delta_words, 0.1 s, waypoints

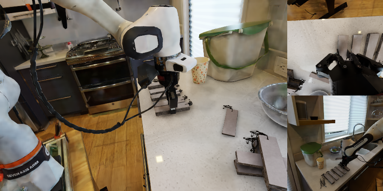R 51 353 491, 0 100 0, -3 0 100, 35. Camera 369, -8 49 87, 99 17 0

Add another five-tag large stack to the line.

R left 1 tipaway 0 open 13
